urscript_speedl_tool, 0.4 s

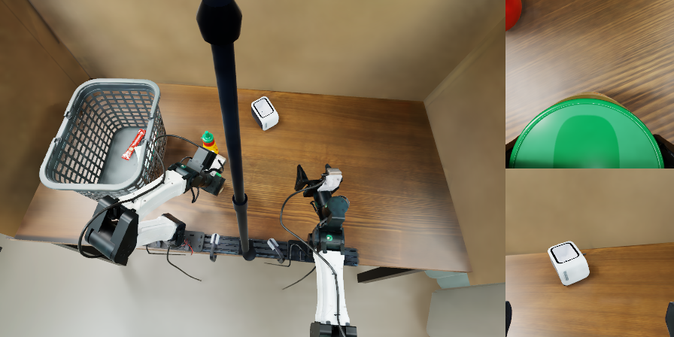R 221 792 420, -14 2 99, 97 18 14, 102. L -137 919 429, 22 91 37, 86 0 -50, 67. Camera 988, 1 88 47, 100 -2 0

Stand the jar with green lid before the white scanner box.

speedl(in_tool([0.000, 0.000, 0.000, 0.00, 0.00, 0.00]), a=5) # right
rq_move(0) # right
speedl(in_tool([0.000, 0.000, -0.001, -0.01, 0.01, -0.01]), a=5) # left
rq_move(20) # left
